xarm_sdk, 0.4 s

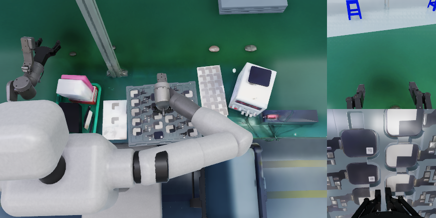R 281 -267 23, 0 0 -100, 6 -100 0, 8. L 563 211 199, 94 -17 -29, -17 -99 2, 72. Camera -51 -267 1243, 27 0 -96, -3 -100 -1
right.set_servo_cartesian([280.8, -267.0, 23.4, -180.0, 0.0, 3.4])
right.set_gripper_position(90)
left.set_servo_cartesian([563.2, 211.0, 199.2, 177.0, -73.3, -6.9])
left.set_gripper_position(850)

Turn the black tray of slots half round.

right.set_servo_cartesian([280.7, -267.1, 34.5, -179.5, 0.1, 3.9])
right.set_gripper_position(0)
